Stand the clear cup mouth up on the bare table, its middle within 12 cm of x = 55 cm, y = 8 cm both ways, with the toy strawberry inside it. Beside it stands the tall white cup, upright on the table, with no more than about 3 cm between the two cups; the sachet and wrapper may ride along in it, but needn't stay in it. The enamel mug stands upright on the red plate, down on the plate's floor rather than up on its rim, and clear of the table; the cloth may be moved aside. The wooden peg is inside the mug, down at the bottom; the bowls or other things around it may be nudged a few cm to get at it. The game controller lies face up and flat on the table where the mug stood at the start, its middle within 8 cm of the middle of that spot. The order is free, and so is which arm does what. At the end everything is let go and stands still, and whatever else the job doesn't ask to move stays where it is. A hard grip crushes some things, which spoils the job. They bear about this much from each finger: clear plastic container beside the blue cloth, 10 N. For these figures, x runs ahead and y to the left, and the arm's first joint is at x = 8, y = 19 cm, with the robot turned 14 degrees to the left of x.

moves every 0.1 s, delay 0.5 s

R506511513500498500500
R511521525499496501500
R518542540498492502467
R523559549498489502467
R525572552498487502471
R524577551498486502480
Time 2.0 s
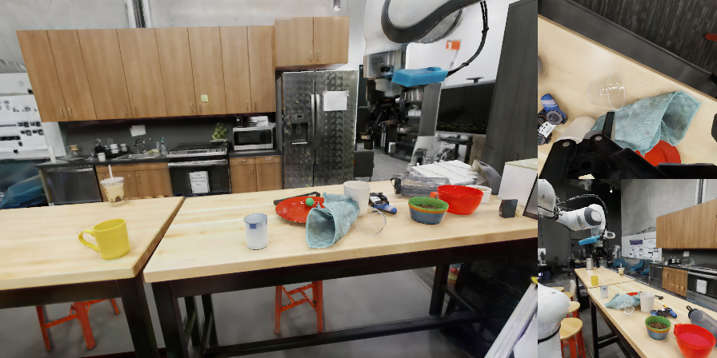C516 R572531406505600506414507450088e647465315

R522574547498486502489
R520570543498487502500
R516560535499490501500
R512552527500492500500
R506533517500495500500
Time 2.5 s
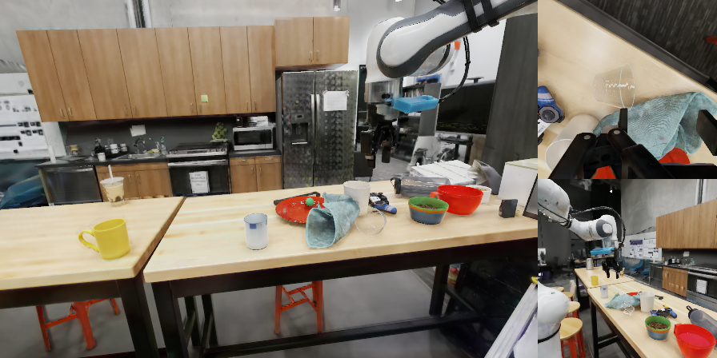C516 R579554424501600502421502439056e642462325

R503517510501496500500
R502505506502497501500
R502498505502498501500
R502497504
R502497504
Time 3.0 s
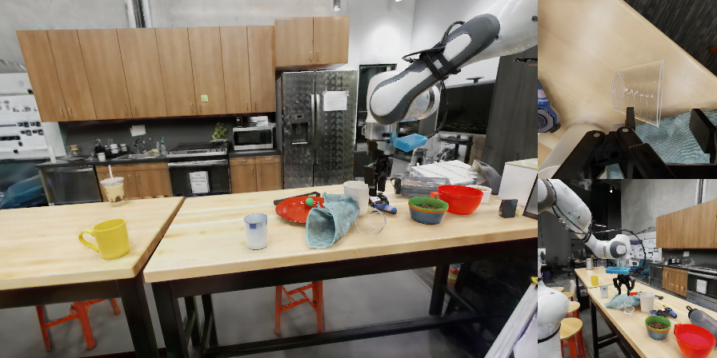C516 R584574433500600499426499432055e636461337

R502497503
R502497502
R502498501
R501498500
hold
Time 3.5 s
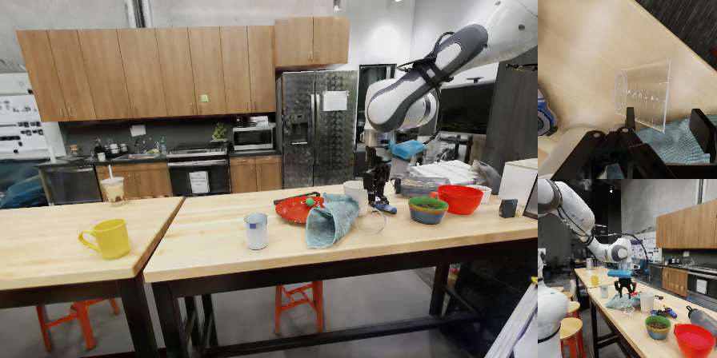C516 R584576434500600499427499431055e635461340

hold
hold
hold
R501501499
hold
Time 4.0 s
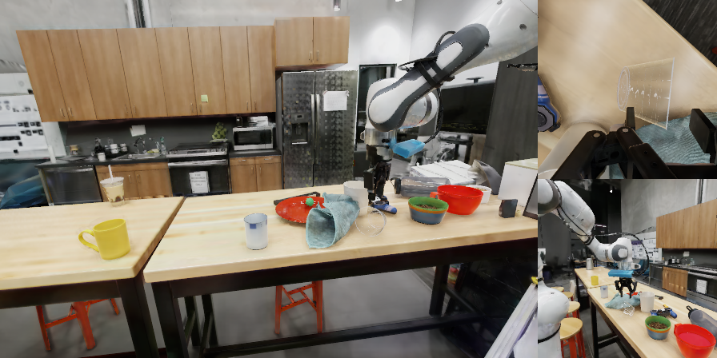C516 R584575435499600500428500431055e635461340

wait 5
R500510501
R500521502
R500530503
R500536505
R501531507
R501523508
R507512514
R512505518
R517500522
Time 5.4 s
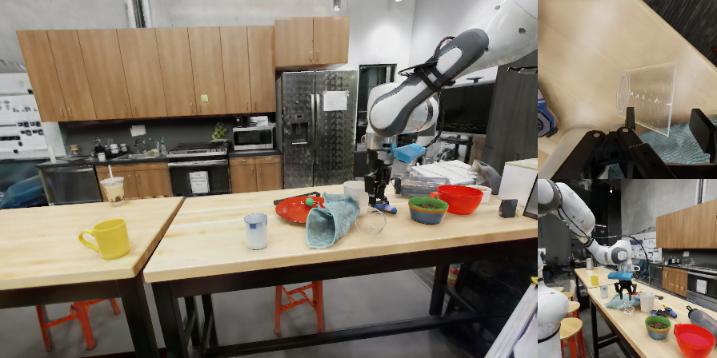C516 R585581435499600501428500431055e634461341

R518498525
R518499527499500501491
R517502527498500501491
R514507525494500504484
R511512522492500507490
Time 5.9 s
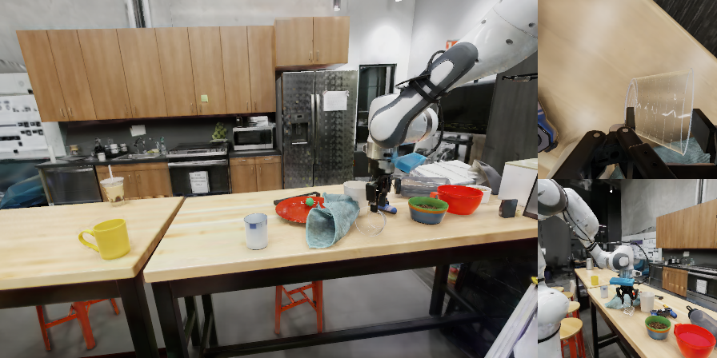C516 R588585437499600501428500431055e632461345

R508517519489500509484
R506520517488500509492
R505522517486499511487
R503524517485499513493
R501522516484499515489
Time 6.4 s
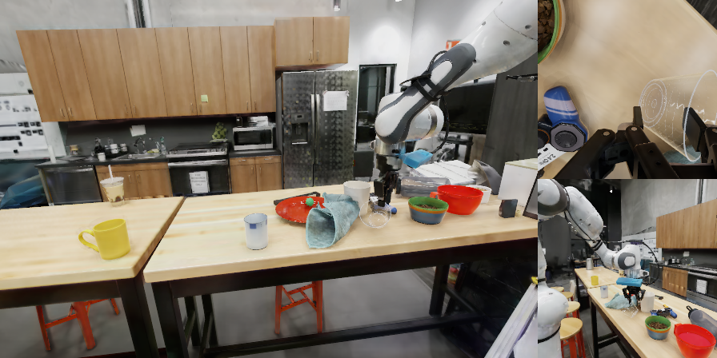C516 R596585444496600500428497431036e632462348

R499520515484500515494
R495514512485500515488
R492509510486499515493
R490505509488499513495
R491503509489499511500
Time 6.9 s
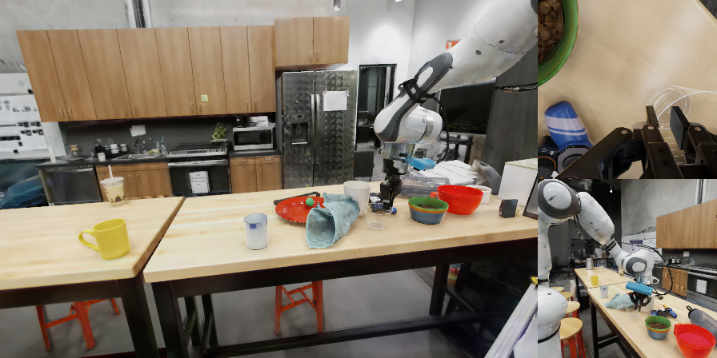C516 R601592447482597485430477433018e629464358

R491498509492500508500
R491494509495500506500
R491488508500500501500
R491484507504500497500
R491486504503500497500
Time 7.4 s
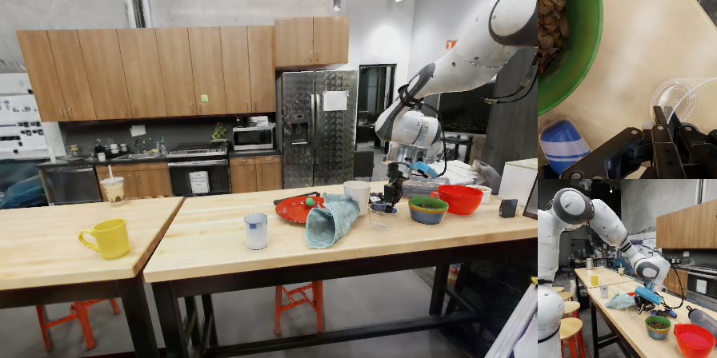C516 R602595448469590471434457438007e626468368

R492489502502500497500
R493494501
R495498500
R495500499
R495501499
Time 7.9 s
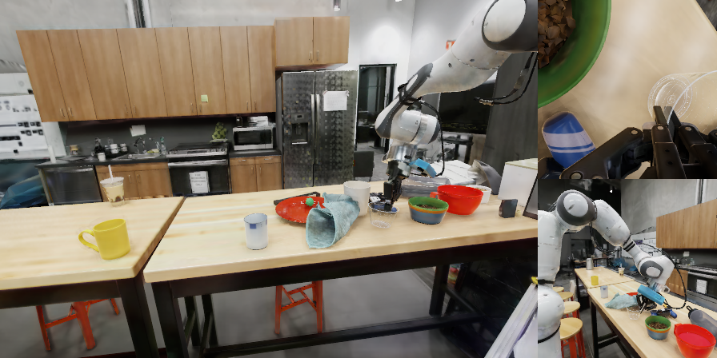C516 R601592450468590471435457437007e625468370

R495501500
R497500500
hold
hold
hold
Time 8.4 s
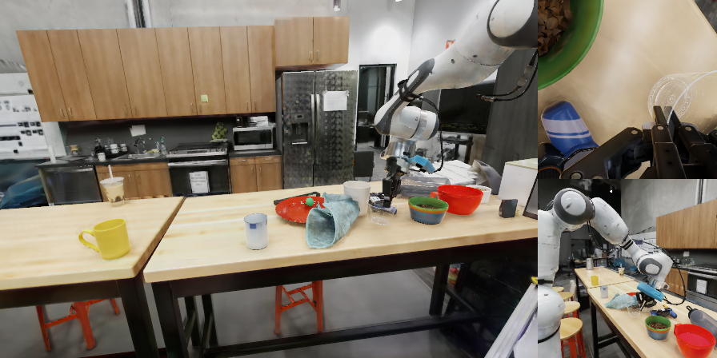C516 R600590450469591471435458437007e626468368

hold
R502497498501513499500
R503493495501526499500
R503491491500537499500
R501489487500543501500
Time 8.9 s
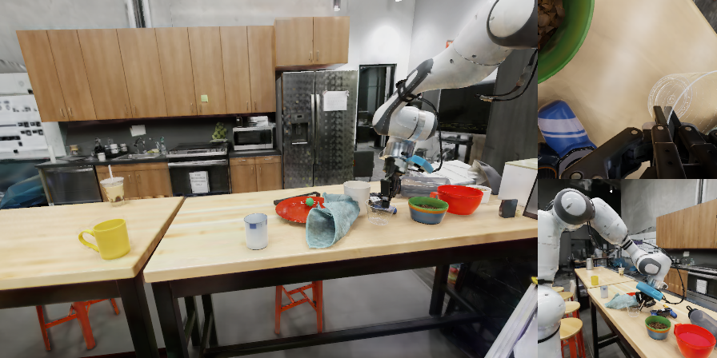C516 R599590450470591471434458437007e626467367

R500489485500546501500
R500490484500546501500
R500494483500547501500
R500496484500547502500
R498500486500547502500
R498503488500547502500
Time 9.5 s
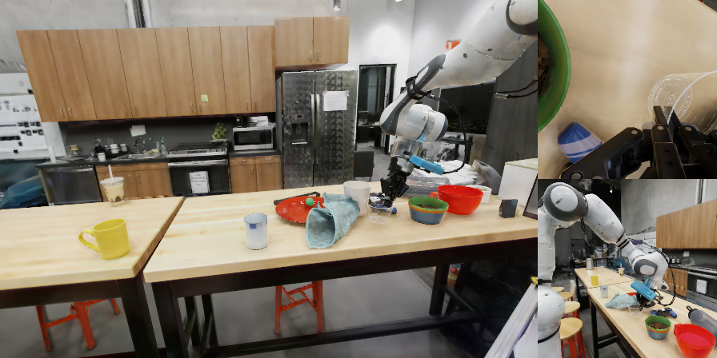C516 R601589450465593486412463470007e630464360

R497507491499540502500
R497511493499533502500
R498512496499521502500
R499512498499512502500
R498508500499506502500
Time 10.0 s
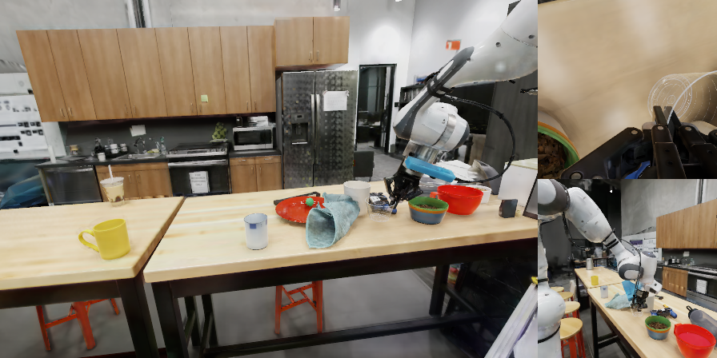C516 R603590446465593508410464525007e635462348

R498505502500504501500
R497503503500502501525
R496503503499502501525
R496503502499501501521
R496503502499501501512
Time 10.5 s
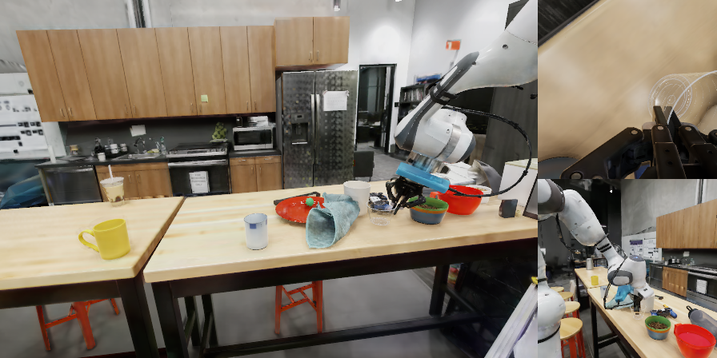C516 R602593444468593517420464548007e635461344

R497503502
R498503503
R500502504
R501500504
R501499504
